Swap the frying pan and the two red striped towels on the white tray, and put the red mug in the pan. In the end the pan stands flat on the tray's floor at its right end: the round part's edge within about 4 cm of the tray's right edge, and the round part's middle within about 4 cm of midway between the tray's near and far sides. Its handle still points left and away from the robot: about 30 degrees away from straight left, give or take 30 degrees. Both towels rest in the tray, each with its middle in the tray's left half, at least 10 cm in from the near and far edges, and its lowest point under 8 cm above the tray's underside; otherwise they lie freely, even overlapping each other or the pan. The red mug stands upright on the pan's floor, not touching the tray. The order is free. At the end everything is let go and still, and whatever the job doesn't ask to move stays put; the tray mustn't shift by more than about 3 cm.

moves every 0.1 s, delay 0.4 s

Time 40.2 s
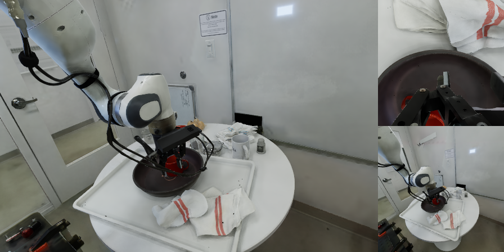C525 R470611390501600499418500443058e417463329

R497494480500496500500
R496494481500496500500
R496494482501496500500
R496494483501496501500
R496494483500495501500
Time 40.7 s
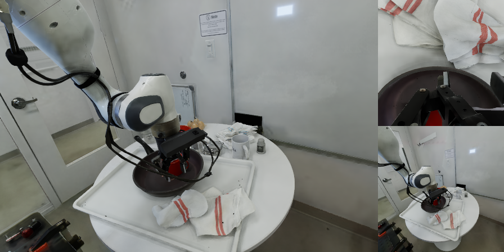C525 R473610383501600499418500443058e418462326

R495494484500495501500
R493494488500495500500
R491494490500496500500
R491494492500496500500
R491494492500496500500
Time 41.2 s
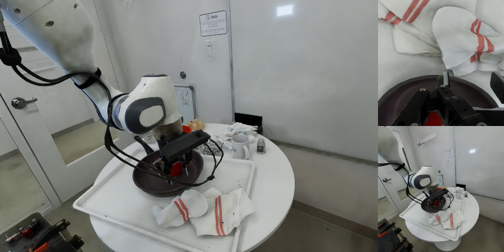C525 R475610380501600499418500443058e418461324

R491494493500496500500
R491495493500496501500
R492495493500496501500
R494496495
R497497498
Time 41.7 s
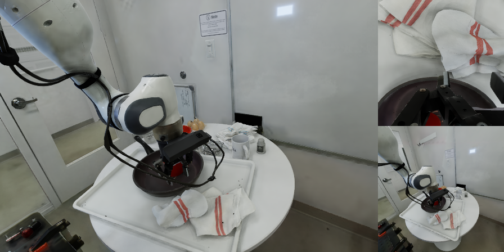C525 R475610379501600499418500443058e418461324

R498499500
R499500502
R500502502
R501502502
R501502501
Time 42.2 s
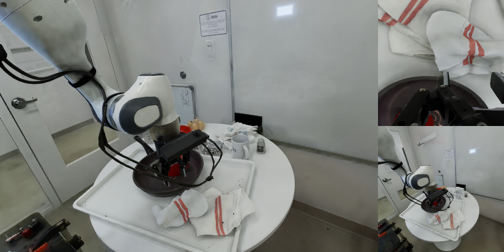C525 R473608376500600499420500440058e416459322

R501502501
R501502501
R501502501
R501502501
R501502501
R505508497500498500492
R509514493500496500492
R511520492500496500494
R513525492500496499500
R513527496500497499500
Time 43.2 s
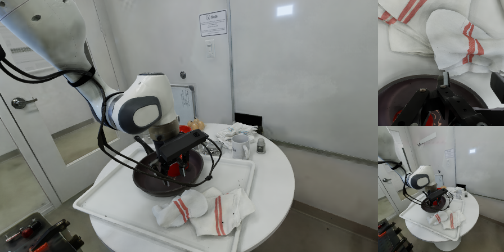C525 R473608377500600499420500439057e416459322

R511526499
R510522501
R509515502
R509512502500499497500
R508511502500499497500
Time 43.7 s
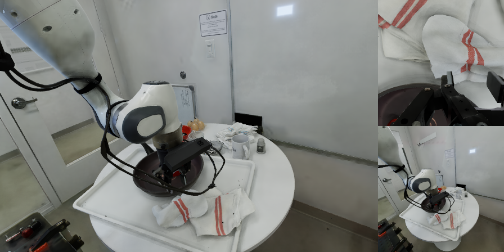C525 R474615374498600499422498437049e420462323

R508511501500499497500
R507512501499499497500
R507511501499499497500
R507509502499499497500
R507506503
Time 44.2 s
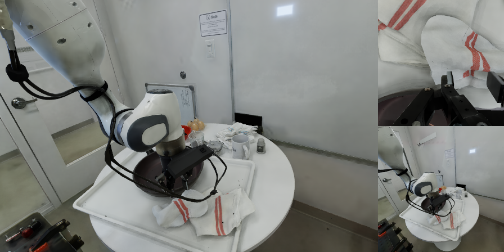C525 R474620374498600500422498437049e424465324

R507505503
R507504503
R506504502
R505504502
R503503502500501499460
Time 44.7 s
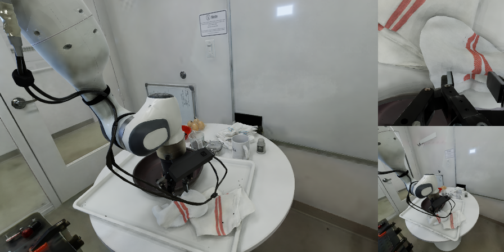C525 R475622373498600500423498437049e425467325

R502502501500501499460
R502501501500501499460
R502501501500501499464
R501502500500501500472
R500502499500500500484
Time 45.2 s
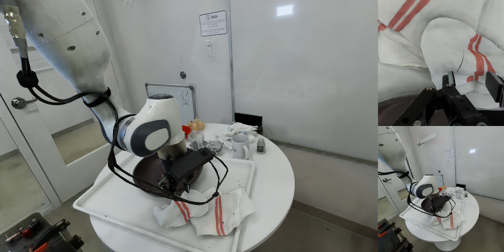C525 R476623374500600500424499436041e425468326

R500501499500500500486
R500500500500500500486
R500500500500500500486
hold
hold
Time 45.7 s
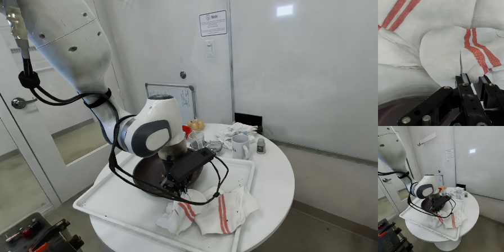C525 R476623374500600500423500436014e426468326

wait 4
R500493500
R500488500
R501478495
R502470489
R502455484
R499443480
